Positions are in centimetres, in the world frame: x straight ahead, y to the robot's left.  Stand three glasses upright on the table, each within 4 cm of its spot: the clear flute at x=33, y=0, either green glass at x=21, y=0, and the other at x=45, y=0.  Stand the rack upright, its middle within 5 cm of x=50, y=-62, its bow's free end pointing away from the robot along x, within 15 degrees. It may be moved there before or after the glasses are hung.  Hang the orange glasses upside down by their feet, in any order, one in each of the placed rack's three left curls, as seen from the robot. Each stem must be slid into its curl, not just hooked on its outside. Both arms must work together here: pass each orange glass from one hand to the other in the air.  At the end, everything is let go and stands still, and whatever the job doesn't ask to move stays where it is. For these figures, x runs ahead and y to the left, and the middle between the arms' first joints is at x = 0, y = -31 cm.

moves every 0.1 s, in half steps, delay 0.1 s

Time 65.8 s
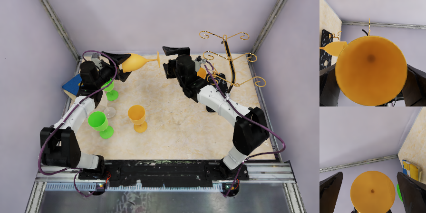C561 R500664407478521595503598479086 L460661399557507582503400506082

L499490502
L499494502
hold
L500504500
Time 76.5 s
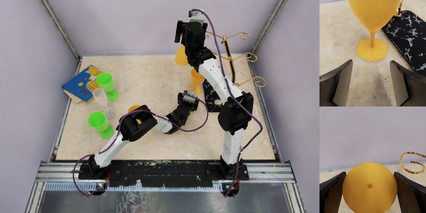C561 R529655438505513599600505494075 L536725393537500593593499463060

R512530530500502484490 L506508502
R507530527499502487490 L504510501
R502530523498502491490 L504510501
R501528521 L502512499
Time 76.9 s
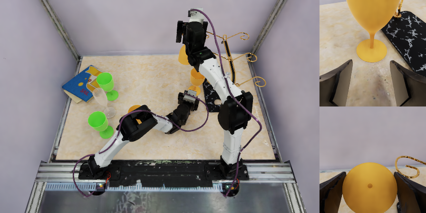C561 R531656439506512599600499494075 L537724393537500593593499463060

R501528521 L502510499
R501530521 L502510499
R499528518 L502508499
R501522511 L502506499
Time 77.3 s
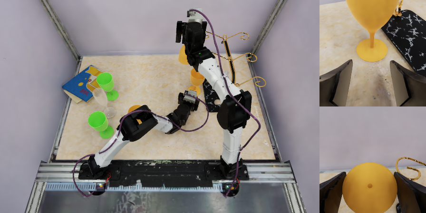C561 R530657441506512599600498494075 L537725393537500593593500463060

R503506505 L501504498
R504492499
R502488499
R503490497
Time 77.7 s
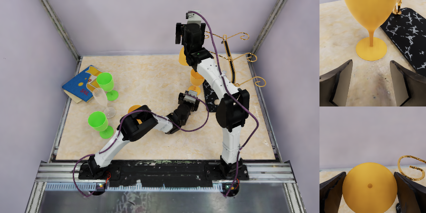C561 R530660442507513599600496493075 L537726393538501593593501462060

R501492496
R501492496
R501494496
R499494496
R501494496
R501494496
R501494496
R501494498
R501494498
R501494498
R501494498
R501494498
R501494498
R522492496 L502504509
R543490493 L504508516
R562488492 L506512524
R570496488 L509518534
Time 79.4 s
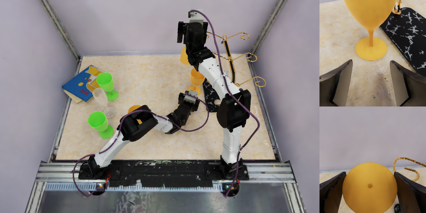C561 R534658442508512599600497492075 L537726393538501592592501462060

R563506490 L509524536
R552520493496494499490 L506528539
R542528499494494498490 L501524542499498502495
R539530500494492498490 L498518545499498502495
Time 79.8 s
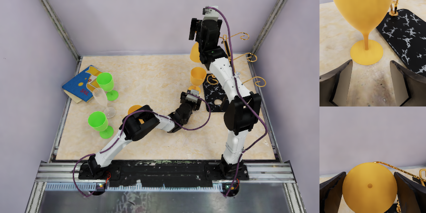C561 R548654441511510599599499489075 L541727395539500592592501461059

R539528502494492498490 L501514544499498502495
R541526503495492496490 L501512542
R538522506497492497490 L503514542
R532522511497492497490 L503516540
